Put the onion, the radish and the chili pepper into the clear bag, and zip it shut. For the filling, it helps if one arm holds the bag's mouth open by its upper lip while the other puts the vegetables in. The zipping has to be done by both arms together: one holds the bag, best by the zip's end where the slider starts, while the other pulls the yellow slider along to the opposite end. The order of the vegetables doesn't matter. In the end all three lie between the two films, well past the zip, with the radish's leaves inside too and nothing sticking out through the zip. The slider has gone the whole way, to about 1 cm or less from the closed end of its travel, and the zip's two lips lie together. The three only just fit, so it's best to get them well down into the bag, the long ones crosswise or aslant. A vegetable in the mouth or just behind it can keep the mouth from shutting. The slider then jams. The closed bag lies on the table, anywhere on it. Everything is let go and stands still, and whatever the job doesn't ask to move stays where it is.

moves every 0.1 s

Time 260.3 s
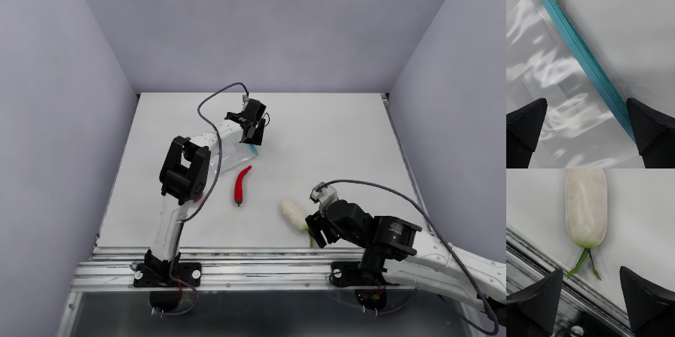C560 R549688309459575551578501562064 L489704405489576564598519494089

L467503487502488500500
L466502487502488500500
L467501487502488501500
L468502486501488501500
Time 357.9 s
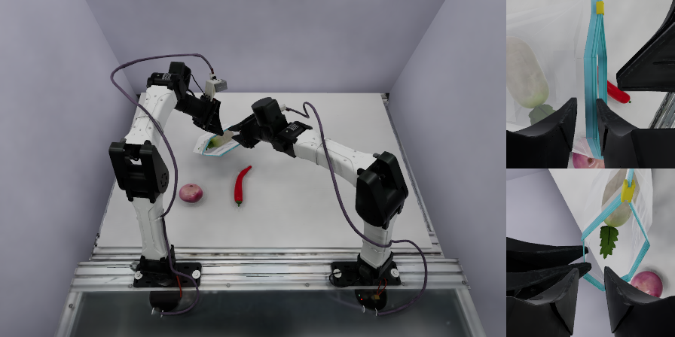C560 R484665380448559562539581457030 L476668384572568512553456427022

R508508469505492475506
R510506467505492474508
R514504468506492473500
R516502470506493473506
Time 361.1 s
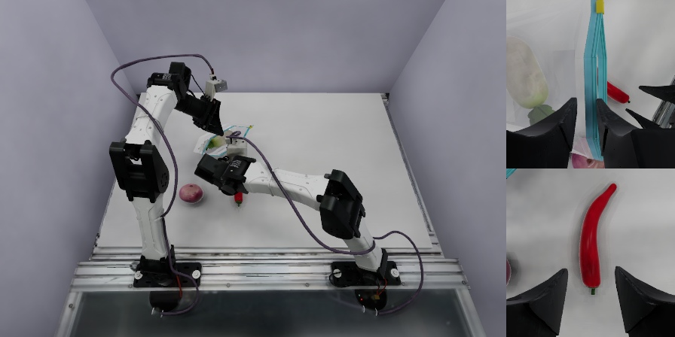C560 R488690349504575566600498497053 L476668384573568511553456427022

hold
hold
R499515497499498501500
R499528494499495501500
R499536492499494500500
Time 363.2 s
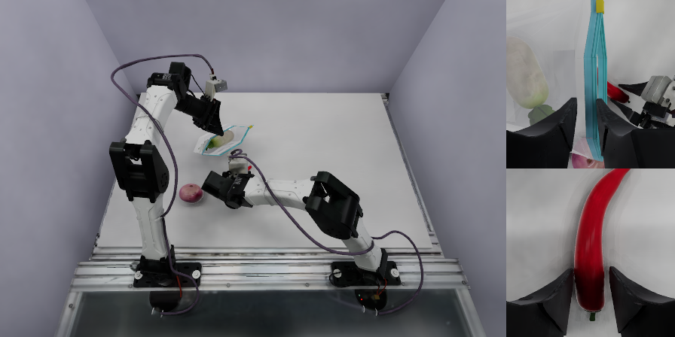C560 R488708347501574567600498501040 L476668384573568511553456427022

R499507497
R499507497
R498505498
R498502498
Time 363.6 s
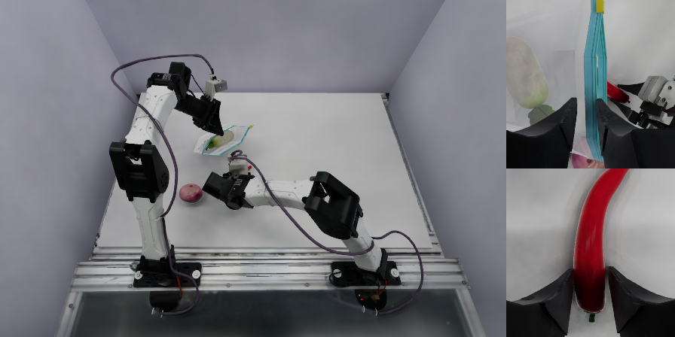C560 R488709346500575566600499502039 L476668384573568511553456427022

R499501499499500500494
R500501500500500500494
R501501500500501499488
R501501500500501499488
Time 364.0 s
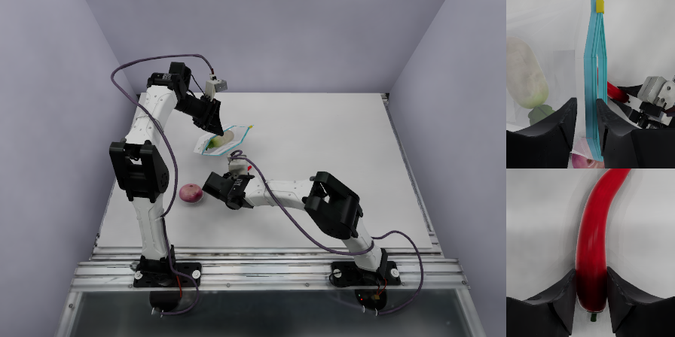C560 R488710346499575566600499503031 L476668384573568511553456427022

R501501500500501499488
R501501500500501499489
R501501500500501499494
R501501500500500499494
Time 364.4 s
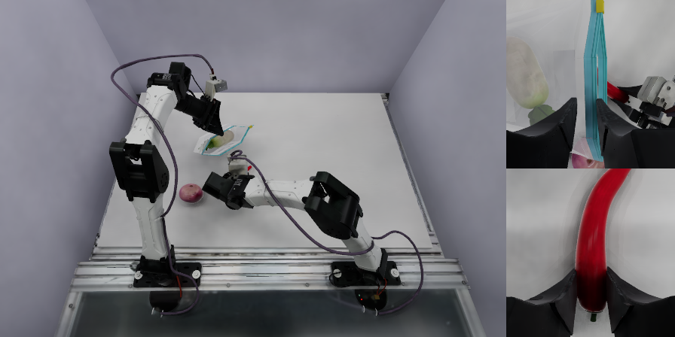C560 R488710346499576566600499503030 L476668384573568511553456427022

R501501500500500499494
R501501500500500499504
hold
hold
hold
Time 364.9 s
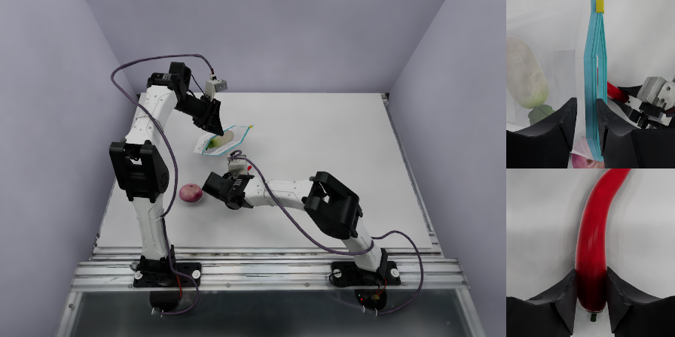C560 R488710346499575566600499503030 L476668384573568511553456427022

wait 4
R504478496499502505500
R507455492497504509500
R509435490496505514500
R507416489496506520500
R500424493498505520500
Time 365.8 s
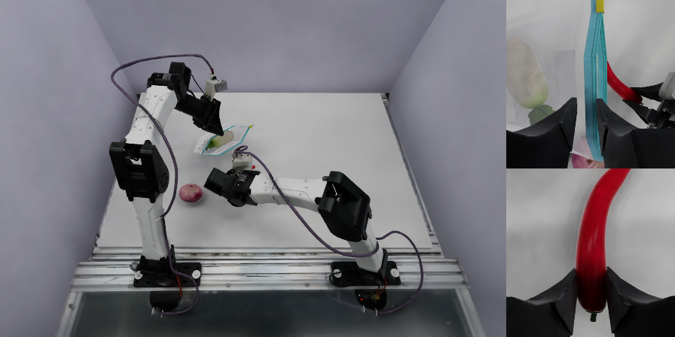C560 R490699343498578562600503500030 L476668384573568511553456427022

R496428496497506523500
R493436498496507525500
R489437500494508529500
R485428503494509533500
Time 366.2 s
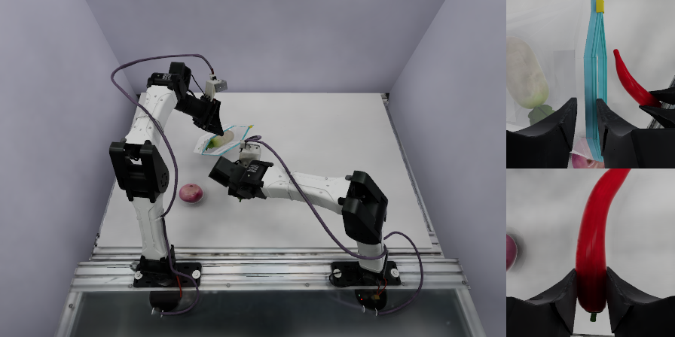C560 R490688342490580559598517492030 L476668384573568511553456427022

R480422504495510537500
R479420504495510538500
R480423502495510537500
R479423503495509537500
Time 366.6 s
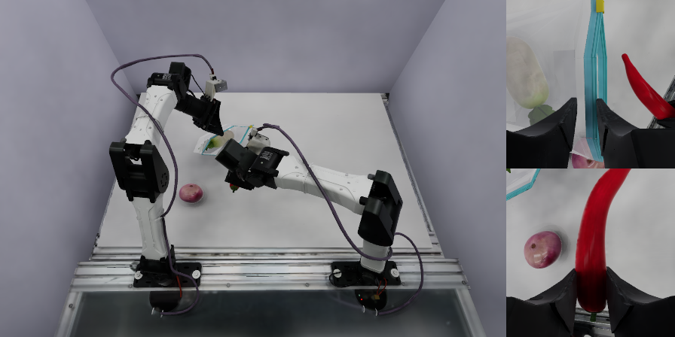C560 R486675343476580555589540480030 L476668384573568511553456427022

R479422503495509538500
R480420503495509538500
R483430503498507532500
R481428505499507533500
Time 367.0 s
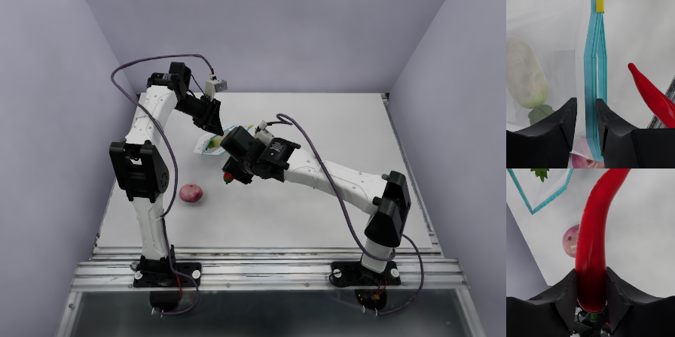C560 R483665344465578552577556469030 L476668384573568511553456427022

R480427507499507535500
R480434511499507533500
R481438513501506531500
R483443512502504527500
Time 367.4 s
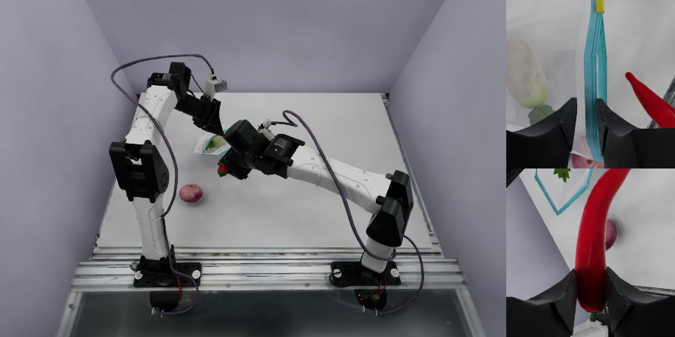C560 R480661347458575552566564461030 L476668384573568511553456427022

R484447510503502525500
R486451510503501523500
R487454511504501521500
R488457510503502520500
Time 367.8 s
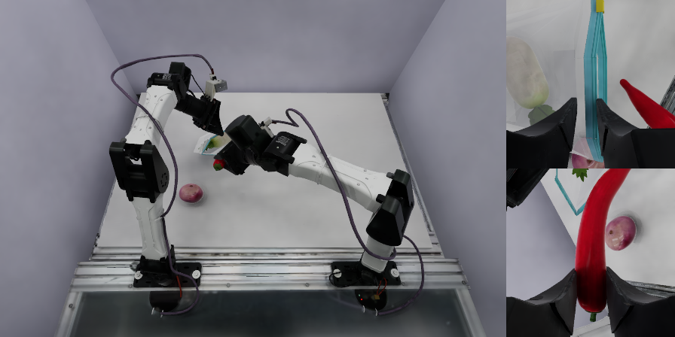C560 R476657350451570552556571457030 L476668384573568511553456427022

R489460508503501518500
R491463505503500516500
R493466504504500514500
R494467503504499512500
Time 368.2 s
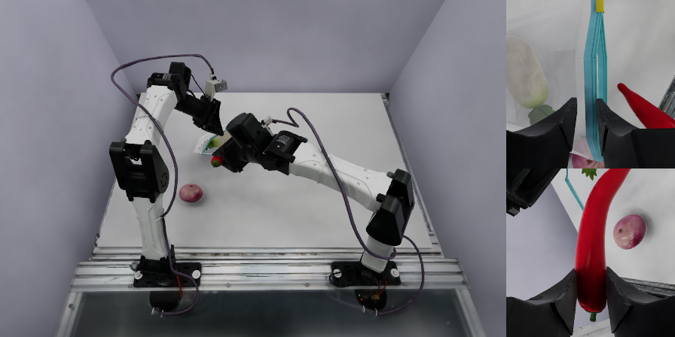C560 R475655351449568553552573456030 L476668384573568511553456427022

R495468503504499511500
R496469502504499511500
R496470502504499510500
R497473501504500509500
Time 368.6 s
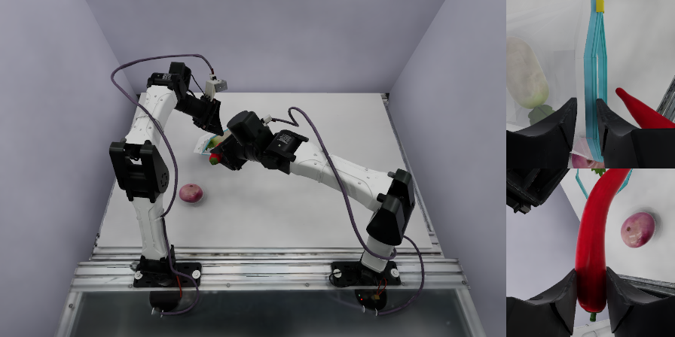C560 R474652351445564553548576457030 L476668384573568511553456427022

R500478500503500506500
R501486499502500504500
R501496499
R500504500
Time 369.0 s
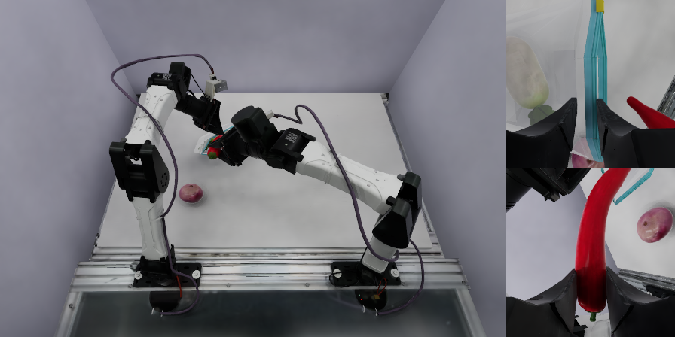C560 R474645351441559555543581460030 L476668384573568511553456427022

R500508500
R501509500
R501509500
R501509500
R500508500
R500506500
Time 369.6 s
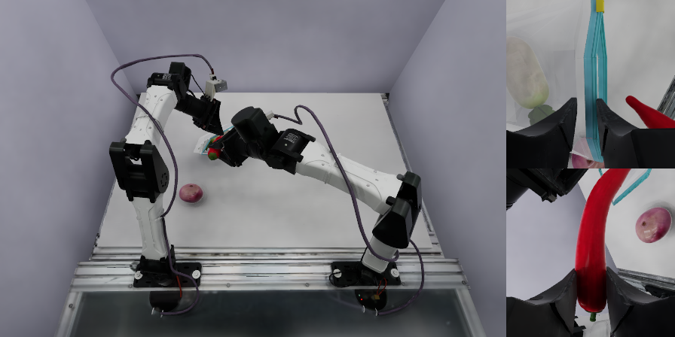C560 R474646351441559555543580459030 L476668384573568511553456427022

R500505501
R500505501
R500511507
R501517513
R501522518
R498524520
R496524518
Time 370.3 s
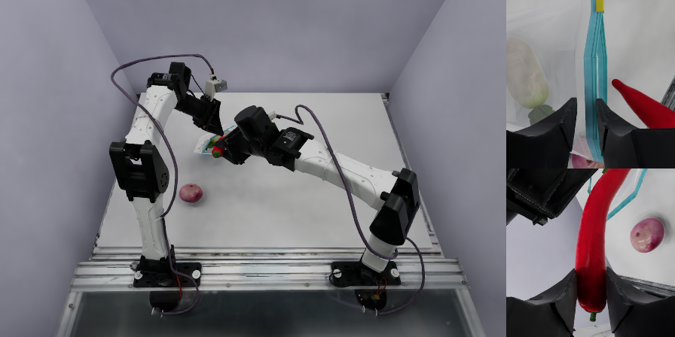C560 R476652356444562555543579456030 L476668384573568511553456427022

R494522516
R494522514503498500500
R494523513504499500500
R494524511505500500500
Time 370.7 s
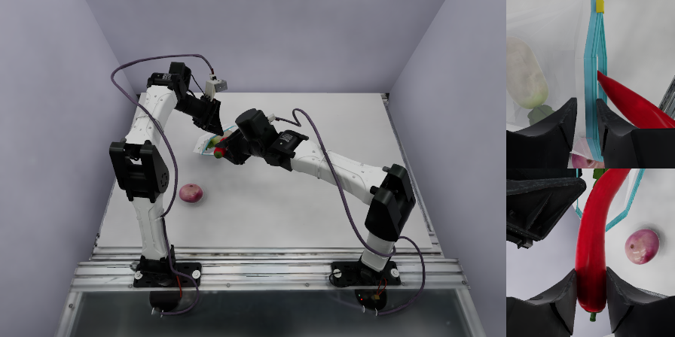C560 R476659360444562555543579456030 L476668384573568511553456427022

R494525511505500499500
R495522515506501499500
R496521518506502498500
R497518523507504497500
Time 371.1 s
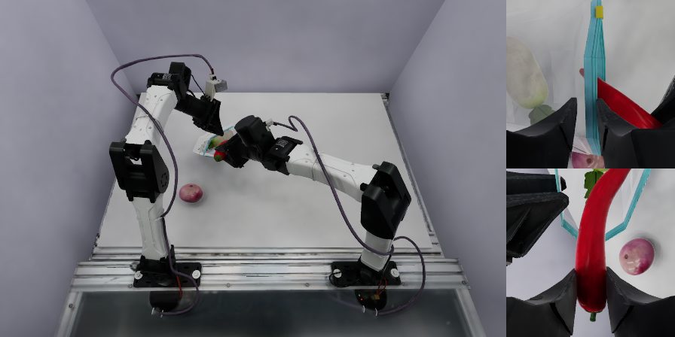C560 R475666362445561557543579457030 L476668384573568511553456428022

R497515525507505497500
R497513527507505496500
R497511528507505496500
R497509529507505496500
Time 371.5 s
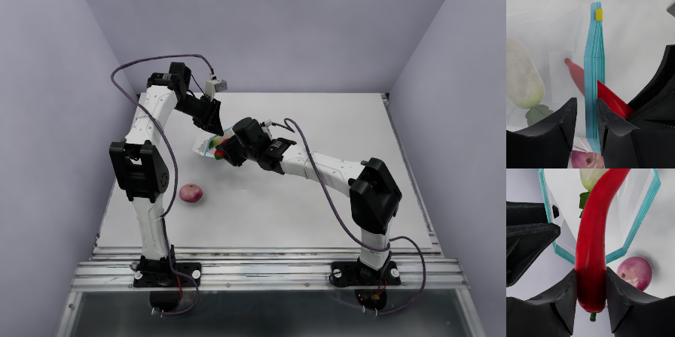C560 R474672368449561561544579458030 L476668384573568511553455428022

R497506530507505496500
R497504528508506496500
R496503526508507496500
R496503523509508495500
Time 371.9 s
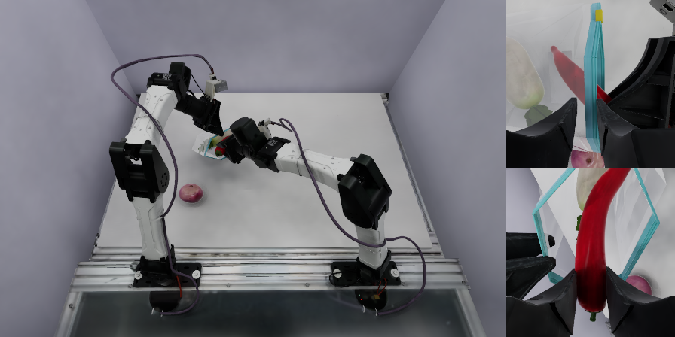C560 R474676374454560565544579458030 L476668384573568511553455428022

R495503522509508495500
R495505520509509494500
R496508519509509493500
R498506515508508493500
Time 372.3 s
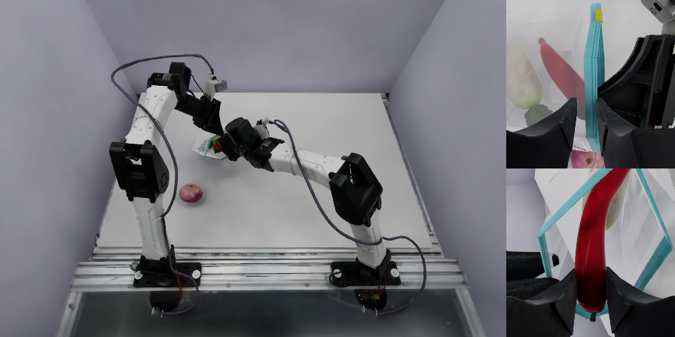C560 R473678379459558571543580460030 L476668384573568511553455428022

R498507512507507493500
R499506510506507493500
R497507509505507493500
R497508509505507493500
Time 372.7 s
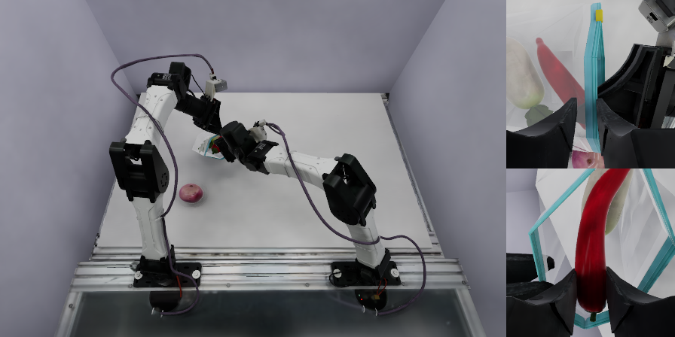C560 R471680380464556574544581461030 L476668384573568512553456427022

R497508509505508493500
R498509508504508493500
R499507507504507494500 L500500498
R501505506503505495500 L500500497
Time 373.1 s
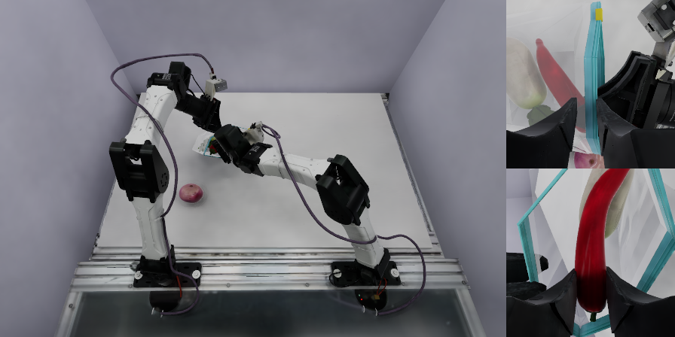C560 R469682381468555577546580462030 L476668385572568512553457427022

R502503505502504496500 L500500497
R502503505501504496500 L500500497
R502503505501504496500 L500500497
R502502504501504496500 L500500497
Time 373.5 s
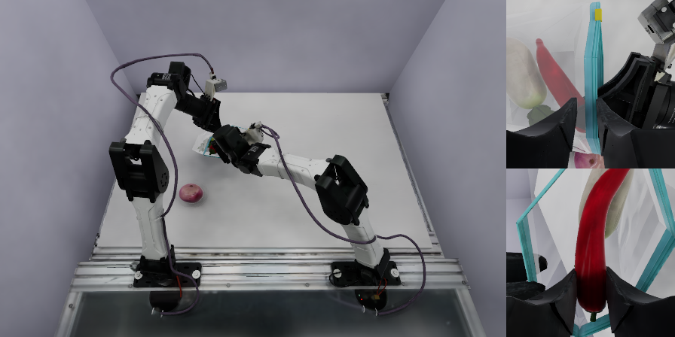C560 R469682381470555578547580462030 L476668385572568513553457427022

R503502504501503497500 L501500498
R504502504501502498500 L501500498
R504501503 L501500498
R503501503 L501500498
R503501503 L501500498
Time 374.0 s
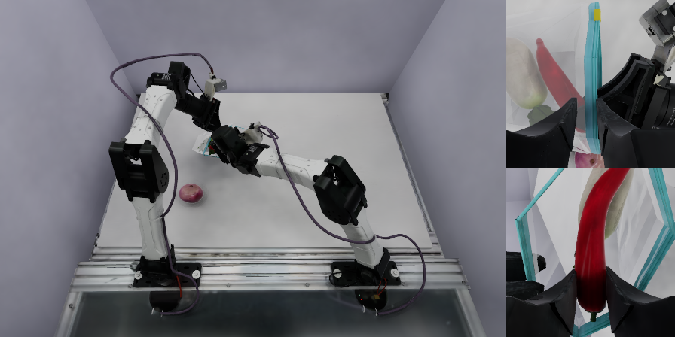C560 R469682381471555578547579462030 L476668385572568513553457427022

R503501503 L501500498
R503501503
R503501502 L500501498
R503501502
R503501502
R503501502 L500501498
R503501502
R502501502
R502501502 L500501498
R502501502
R502501502
R502501502
R502501501
R502500501
R502501501
R502501501
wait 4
R501501501
R501503500
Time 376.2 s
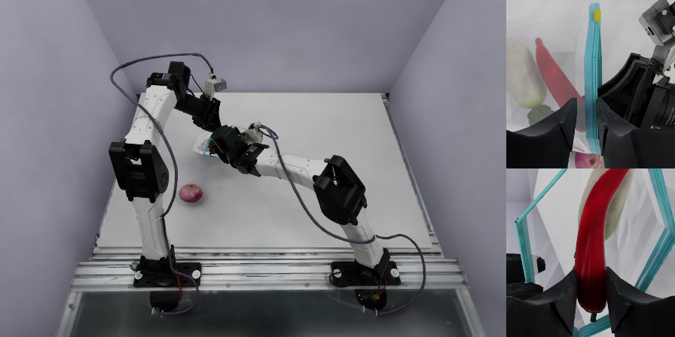C560 R469682381472555579548579462030 L476668385573568513553457427022

R501503500500501500514
R501504500500501500511
R500503500500500501509
R490494496501498504500 L500499502
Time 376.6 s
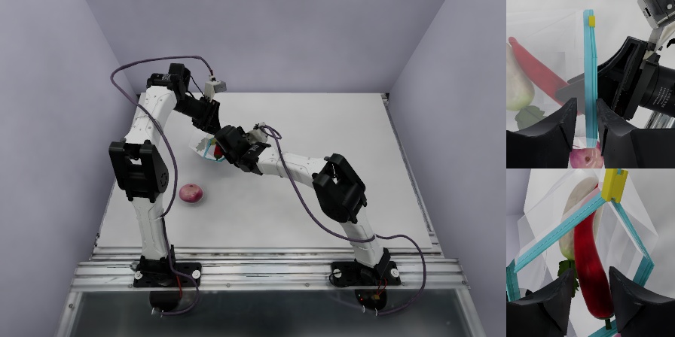C560 R475687384479557579550576458040 L475669383572568510553454429022

R482488490502495506500 L501497506504500500500
R478487488502495507500 L501497507504500500500
R478487488502495507500 L500497507504500500500
R479487488501495507500 L500497507504500500500
